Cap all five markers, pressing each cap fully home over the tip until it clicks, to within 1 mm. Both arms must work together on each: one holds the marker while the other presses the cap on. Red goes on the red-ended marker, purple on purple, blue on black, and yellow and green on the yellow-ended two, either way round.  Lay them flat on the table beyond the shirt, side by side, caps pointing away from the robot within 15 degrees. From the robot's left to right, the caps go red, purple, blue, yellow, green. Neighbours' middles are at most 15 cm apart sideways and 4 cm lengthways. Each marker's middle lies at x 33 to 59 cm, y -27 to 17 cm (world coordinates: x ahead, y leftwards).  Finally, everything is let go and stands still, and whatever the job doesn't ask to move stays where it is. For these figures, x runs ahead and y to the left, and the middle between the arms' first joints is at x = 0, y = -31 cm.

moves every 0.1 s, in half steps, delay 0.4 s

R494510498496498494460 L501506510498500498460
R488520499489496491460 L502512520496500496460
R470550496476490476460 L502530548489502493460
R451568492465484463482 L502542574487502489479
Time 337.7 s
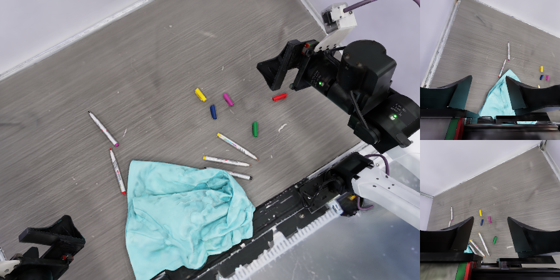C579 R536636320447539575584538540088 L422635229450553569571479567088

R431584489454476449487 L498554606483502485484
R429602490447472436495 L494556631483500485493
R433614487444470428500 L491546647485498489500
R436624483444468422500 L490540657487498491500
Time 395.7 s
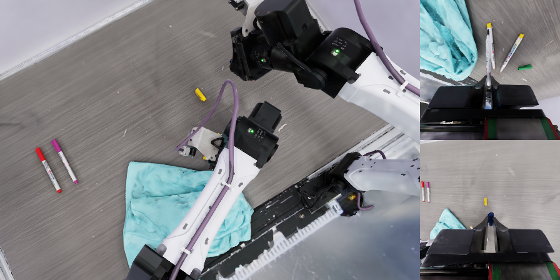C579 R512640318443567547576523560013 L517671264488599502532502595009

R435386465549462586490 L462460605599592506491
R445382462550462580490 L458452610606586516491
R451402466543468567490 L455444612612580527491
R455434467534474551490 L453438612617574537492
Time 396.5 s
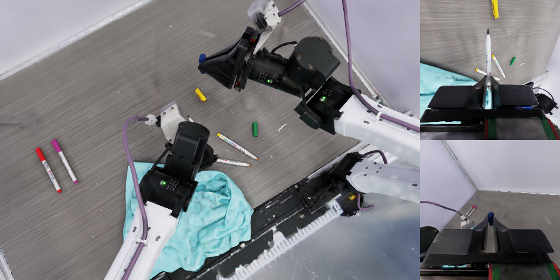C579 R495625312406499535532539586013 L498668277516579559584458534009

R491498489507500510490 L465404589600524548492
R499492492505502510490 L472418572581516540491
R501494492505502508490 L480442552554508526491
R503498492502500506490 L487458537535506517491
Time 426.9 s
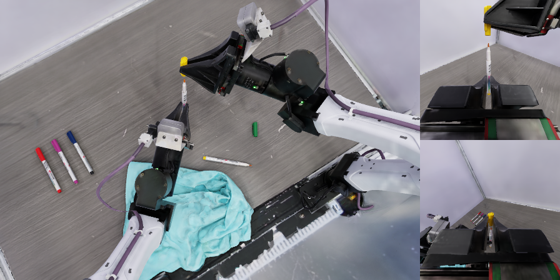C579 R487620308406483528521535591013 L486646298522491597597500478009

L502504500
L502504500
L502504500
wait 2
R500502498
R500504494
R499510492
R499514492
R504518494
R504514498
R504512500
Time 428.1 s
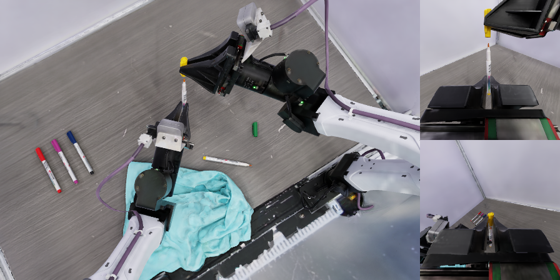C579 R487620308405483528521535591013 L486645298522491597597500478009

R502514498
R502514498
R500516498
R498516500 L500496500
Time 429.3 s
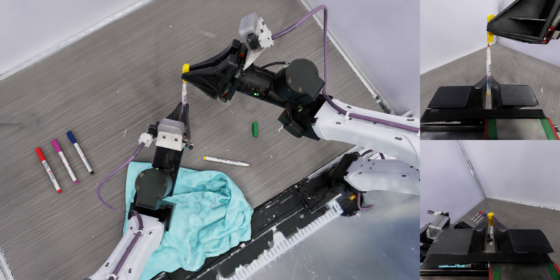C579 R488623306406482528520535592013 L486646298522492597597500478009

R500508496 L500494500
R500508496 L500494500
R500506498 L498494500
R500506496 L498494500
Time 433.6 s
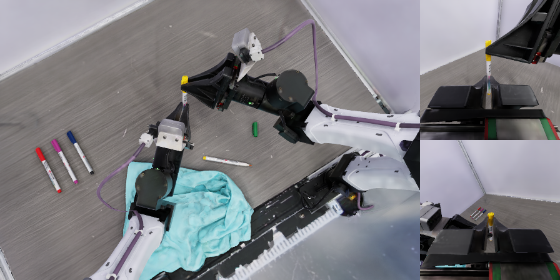C579 R487631304405485527521536591013 L486646298522492597597500478009

R502490502
R502490502
R500492502
R500492502
R500492502
R500492502
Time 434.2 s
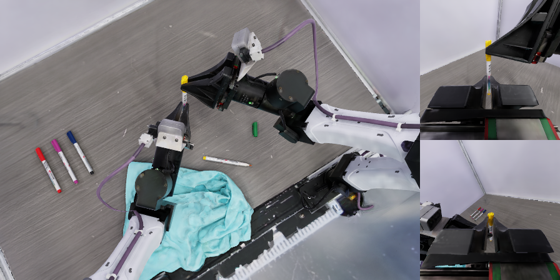C579 R487631304405485527521535591013 L486645298523491597597500477009

R500492502
R500492502
R500492502
R500492502
R500494502
R500494502
R500494502
R500496502
R500496500
R500496500 L502504500
L502504500
L502504500
L502504500
L502506500
R500498502500502500520 L502506500
R502498502500502500520 L502506500
R500498502500502500518 L502506500
R500514496496498494500
R497530492493496490500
R497534492493494489500
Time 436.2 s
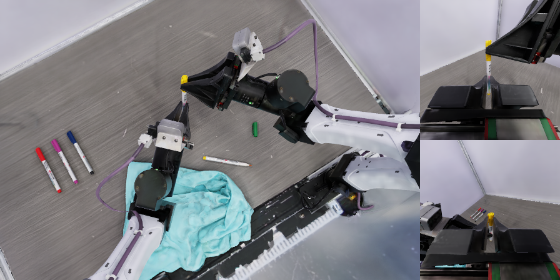C579 R487629304405483528521534592022 L486645298523491597597500477009

R497534492493496489500
R509532489493496490500
R523526488495496492500
R545526484489498491500 L490504497494496498491
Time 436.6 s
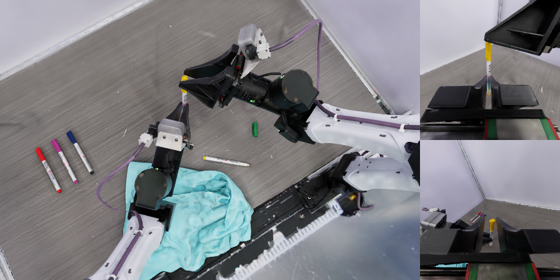C579 R487626305407479529521533592032 L486646298523492597597500477009

R563530481485500487500 L478510496488494499491
R567548483466506475500 L443528486468484499491
R561572485449510464500 L410538479452474498491
R559608485428518447500 L377550467433464495491
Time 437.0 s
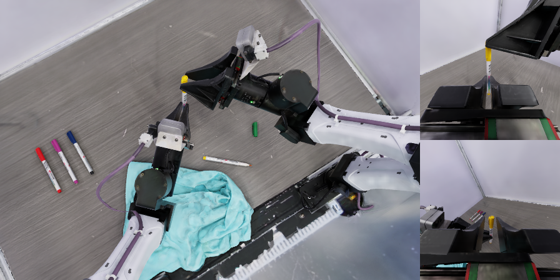C579 R488628304406482529522534591032 L486646298523492597597500477009

R565640489413524435500 L361566461421458494491
R572654494408534423500 L354586459409454489491
R578646494410540421500 L354594455405452487491
R583644489413546419500 L357600447400450482491
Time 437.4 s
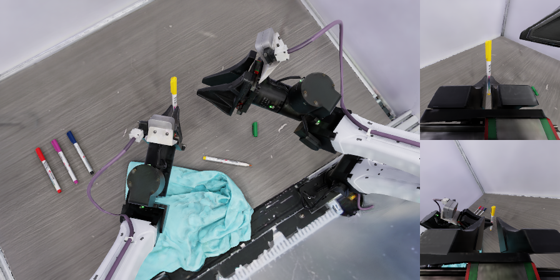C579 R497628301406491532526540588032 L478649296515505599599498485009

R591646485417548416500 L361604437400448480491
R597646480423550412500 L364612432400448476491
R599644478429550409500 L368622422398448474491
R602634474437550409500 L392614422410454475491
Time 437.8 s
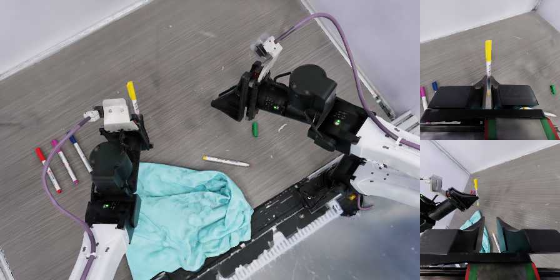C579 R505643299414533539551557565032 L454656294493539592599494510009

R602624470443548408500 L414598426422460478491
R594608471453542413500 L455582437445474484491
R588592473462538421500 L482570453463484489491
R574566476475530438500 L497558466477490494491
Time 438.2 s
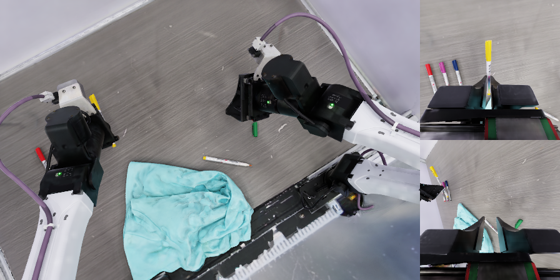C579 R515660299443574535582547532032 L431667290478573564592494538009

R561546481484522451500 L500548480488494495491
R543524487492516469500 L501542484492494497491
R527514492494512478500 L501540486492496499491
R522510494497508486500 L499530490494496498491
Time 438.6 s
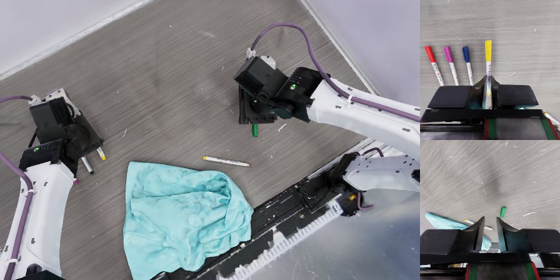C579 R526676296482596522598516509032 L422679283477588541586499551009

R518508495497506488500 L498522494
R518510495497506488500 L498518494
R518510495497506488500 L498516494
R514508495497504490500 L498516494
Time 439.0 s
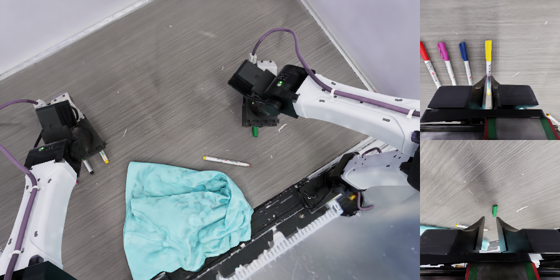C579 R530679295495598519600504503032 L422683282477590538586500551009

R510506495500502494500 L499516492
R504502498 L498510494
L498504496
hold
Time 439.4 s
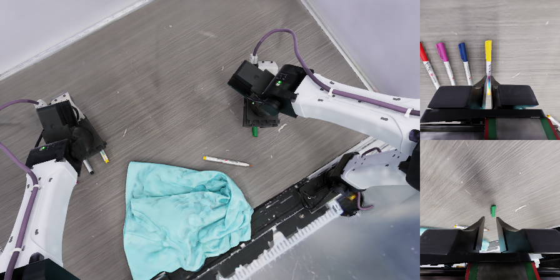C579 R531679294498598518600502501032 L422684282477590538586500552009

hold
hold
hold
hold
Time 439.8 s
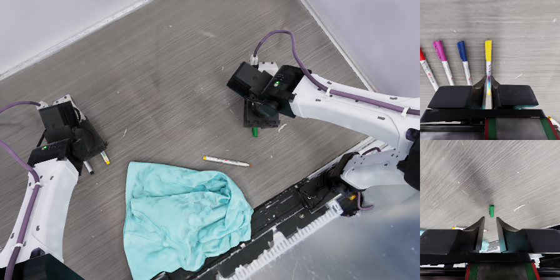C579 R532680294500598518600500501032 L422686281477590536585501553009

R500504500 L502500500500500500521
R502508500 L502498500500500500522
R504520498 L502488500500500500520
R506530498 L502476500
R508542497 L502446500
R508546497 L500412502
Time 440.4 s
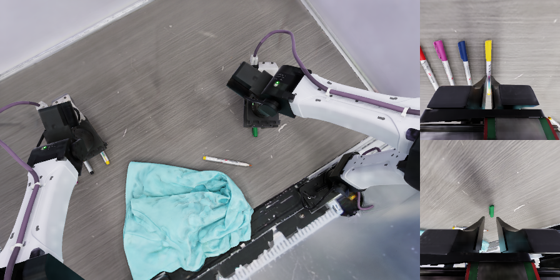C579 R532680294500598518600500501032 L422686281477590536585501553018

R506542500 L500382506
R502534502 L500364504
R500522504 L504380494
R500516504 L505398488
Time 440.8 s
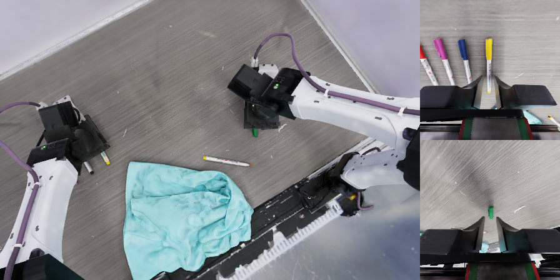C579 R533683294500598518600499501032 L422685280477591534585501553029

R504514502 L507430483
R506512500 L507452485
R508514497 L505460490
R508514497 L504460496
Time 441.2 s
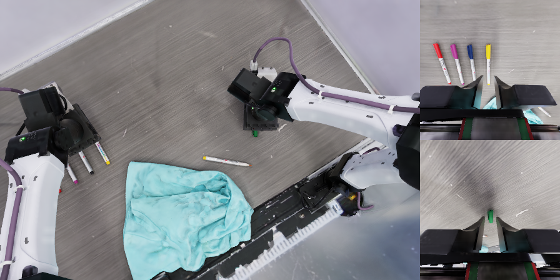C579 R532686294500598518600500501032 L421672283477591535585501553029

R508512497 L502460502508500501500
R504506500 L500466506508500501500
L500482506
hold
